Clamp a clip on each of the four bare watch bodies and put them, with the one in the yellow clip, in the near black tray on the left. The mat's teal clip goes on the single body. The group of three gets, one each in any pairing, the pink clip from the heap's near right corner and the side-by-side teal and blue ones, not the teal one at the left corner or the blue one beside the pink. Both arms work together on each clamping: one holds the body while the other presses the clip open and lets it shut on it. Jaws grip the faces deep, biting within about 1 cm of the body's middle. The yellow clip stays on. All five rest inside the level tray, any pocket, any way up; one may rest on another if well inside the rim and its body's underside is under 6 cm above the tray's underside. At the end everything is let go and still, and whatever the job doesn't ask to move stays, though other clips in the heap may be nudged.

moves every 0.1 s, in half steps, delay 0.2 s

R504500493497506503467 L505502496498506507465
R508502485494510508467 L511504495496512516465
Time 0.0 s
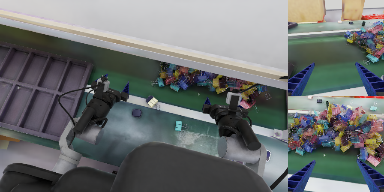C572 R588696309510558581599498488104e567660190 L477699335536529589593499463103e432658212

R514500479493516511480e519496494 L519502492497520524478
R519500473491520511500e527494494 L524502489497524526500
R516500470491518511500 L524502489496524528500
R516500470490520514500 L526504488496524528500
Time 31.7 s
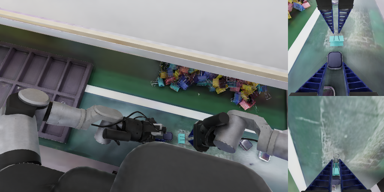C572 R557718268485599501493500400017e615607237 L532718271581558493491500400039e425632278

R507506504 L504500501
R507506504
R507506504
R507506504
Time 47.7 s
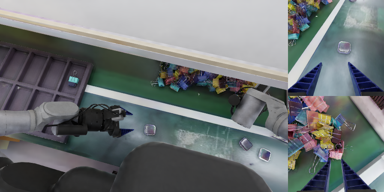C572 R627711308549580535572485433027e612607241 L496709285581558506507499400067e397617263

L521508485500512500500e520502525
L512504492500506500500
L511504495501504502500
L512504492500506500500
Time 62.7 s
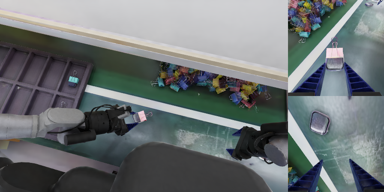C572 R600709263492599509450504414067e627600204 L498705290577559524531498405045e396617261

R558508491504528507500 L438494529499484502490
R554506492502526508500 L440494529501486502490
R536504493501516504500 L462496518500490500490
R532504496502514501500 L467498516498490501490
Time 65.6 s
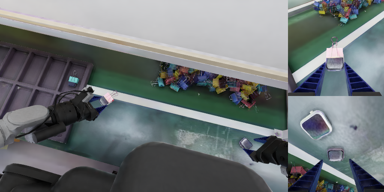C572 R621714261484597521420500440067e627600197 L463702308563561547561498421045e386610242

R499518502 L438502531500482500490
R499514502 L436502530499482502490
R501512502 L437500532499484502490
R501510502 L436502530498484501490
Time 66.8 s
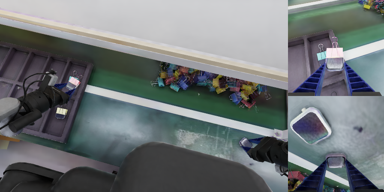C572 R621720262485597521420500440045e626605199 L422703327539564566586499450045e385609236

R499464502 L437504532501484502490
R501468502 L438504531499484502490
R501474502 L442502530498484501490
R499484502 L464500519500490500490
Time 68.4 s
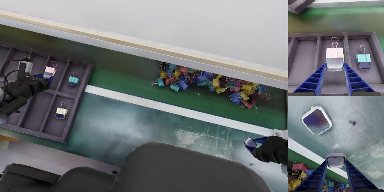C572 R621712262485597521420500441045e627598197 L394705341520565573597499475045e386612242

L495498504
hold
hold
hold
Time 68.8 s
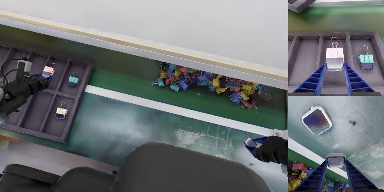C572 R621712262485597521420500441045e627598198 L392705342518565573597500476045e387612243

R482498503500496500490 L498512501
R464494505500492500490 L496526501
R443492505500488500490 L498532501
R433490508500484500490 L499532502
R426490510501482502490 L501532502
R428492509499484502490 L500530500
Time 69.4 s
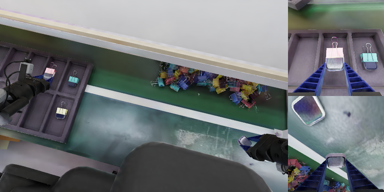C572 R615710263485597520422501437045e627597198 L392709342518565574597500476045e388616243

R425494506498484501490 L500524500
R425494508500484500490 L500518500
R425496508501482502490 L501508502500502500514
R427496508501482502490 L501502502500502500505
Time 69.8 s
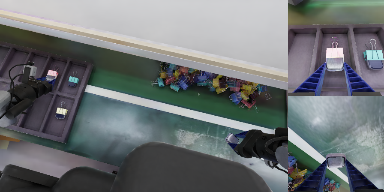C572 R599708266482597518431501427045e627598201 L392716342518565574597500476045e391622244

R425498508499484502490 L501496502
R423500509499484502490 L502492499
R430500509500484500490 L499490498
R431500506500484500490e489542520 L496474499
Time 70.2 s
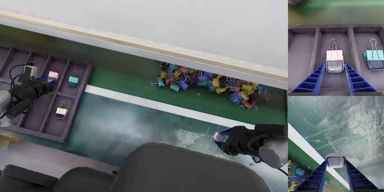C572 R584707268480597515440500420045e626603206 L392716342519565574597500475050e391622244

R427500508501484502490e486548523 L498456501
R430500509501486502490 L499452502
R432500510500484500490 L516462491500506500517
R428502509498482501490 L530468482500510500517
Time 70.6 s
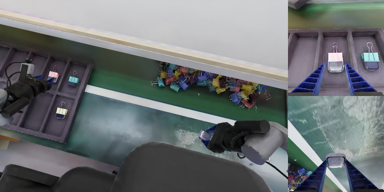C572 R572707270478597513449500414045e624610210 L392711342519565574597500476050e389618244

R430502509499484502490 L532472482499512498509
R432502510501486502490 L540484480499514498500
R431502508500484500490 L548494473502518499500
R433502506500484500490 L550500472502518499500
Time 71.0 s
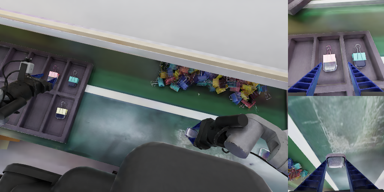C572 R556707273476597510460500408045e619618219 L397704339524565572595499469066e386610241

R433502508500486500490e463540536 L550502472499516498500
R431504508498484501490e457540538 L554500471499518498500
R433500512500484500490 L550500472500518500500
R436502511500486500490 L550500472502518499500
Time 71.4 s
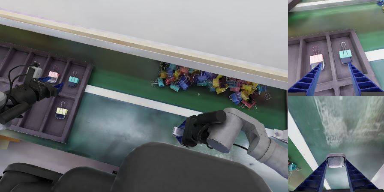C572 R542707274476597508470500404045e613624227 L408703334533564569590499457066e385610238

R431504506500484500490 L554500471501518498500
R435504507500484500490 L549500470499516498500
R436508509500484500490 L552500472500518500500
R434516510498486499490 L555500469500520500500
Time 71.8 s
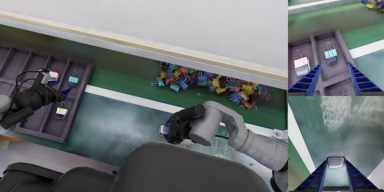C572 R528707277475597505481500402045e604630236 L418703328542563565584498446066e385610236

R442516507498488499490e445526525 L549502470499518498500
R466534504500492500490e460530506 L551502468499520498500
R480552502500496500490 L560502465502522499500
R491546497 L549500475502516499500
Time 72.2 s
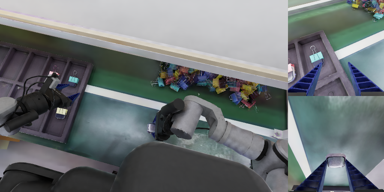C572 R515710279474597503491500400045e593634242 L428703322551563559577498436066e385609236

R494532495 L549500475499516498500
R499530496 L557502468499522498500
R498524494 L548500473499518498500
R499512496498498501515 L541500477500514500500
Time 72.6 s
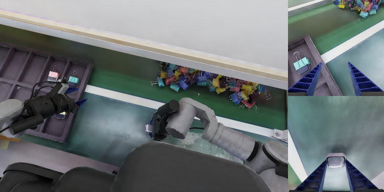C572 R514718279475597503492501400045e590637242 L439704316559562552568498426066e385610236

R498506499500498500515 L546500473502518499500
R497498497500500500513 L559500467502522499500
R496490495 L564502464502522499500
R499492496 L543500476500514500500
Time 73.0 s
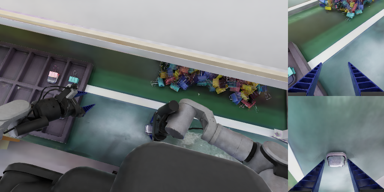C572 R514720279475597502492500400058e589638242 L449704311565561544558498418066e385610238

R505472509504498499467 L541502477499514498500
R510450518505496496467 L554502471502520499500
R505460515505496496480 L543500476500516500500
R516478531510494491500e498494507 L539502478500514500500
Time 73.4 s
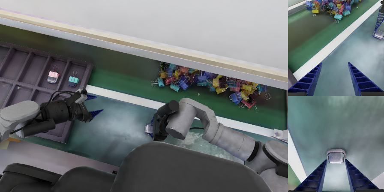C572 R514717279476597503493501400046e590637242 L458704306570561538549498413066e386611241

R531484547516490485500e495492512 L548506473502518499500
R520486540514494490500 L541502477499514498500
R523494541515492489500 L539502478499514498500
R535498552518488484500 L546506473502518499500
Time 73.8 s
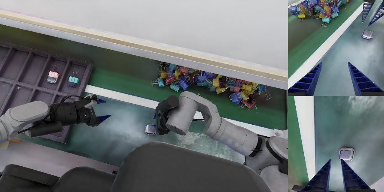C572 R518710286482598509498509400027e590634245 L468705300574560529538499407066e387612245

R529500541514492485500 L539504478499514498500
R530500543514492485500 L539506478499514498500
R535500552518490482500 L546508471502518499500
R526500544515492487500 L539506478500514500500
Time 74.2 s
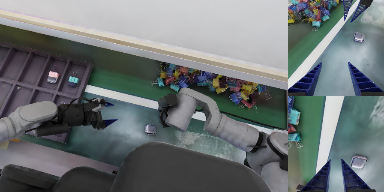C572 R524709296490597520505521402027e590631247 L476705296578559522528498404066e389614248

R525502541513490488500e494504500 L540506480500512500500
R535504552518488482500e494506500 L548510473502516499500
R527504540513494488500 L541508475499514498500
R525504541515492487500 L537508478499514498500
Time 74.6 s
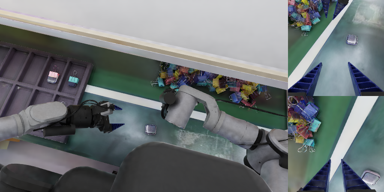C572 R531708307500594533517532407027e589630249 L485707290580559513516499401066e392616254

R531504553520488483500 L542512475502518499500
R525506541513490488500 L537508478500514500500e523506533
R523508533511492488500 L530508482500512500500e519504530
R521506535513492488500 L528508483502512499500
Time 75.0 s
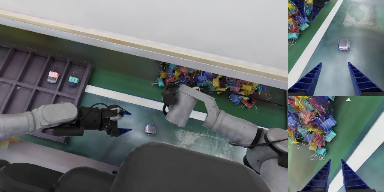C572 R537708317507589545526541413027e588629250 L494709285581558504506499400066e396620259

R519508528509494489500 L528508483500510500500
R516508524508494491500 L521506487500508500500
R510508518506496494500e494510495 L515504493
R508506512505496494500e494512495 L510504493500504500500
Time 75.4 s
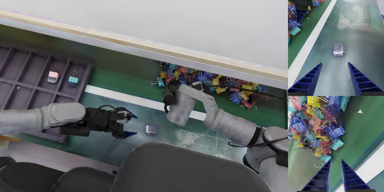C572 R542709325512584552533546418027e588629250 L500710282582558498498499400066e400621264

R505506509 L508504493500504500500
R508504512503498497500 L509504495501504502500
R505504511505498496500 L508504493501504502500
R505506509503498497500 L509502495502504499500
